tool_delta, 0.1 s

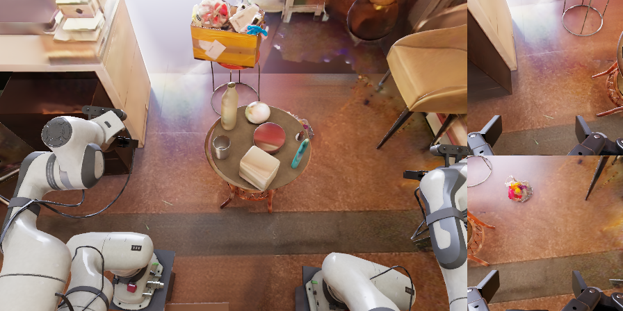R 654 816 403, 5 88 48, 100 0 -10, 88. L -374 802 518, 4 86 50, 99 2 -12, 88. Camera 1568, 2 86 50, 100 -2 0

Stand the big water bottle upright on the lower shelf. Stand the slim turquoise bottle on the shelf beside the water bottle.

R501495503501502497475 L504505505498502503500
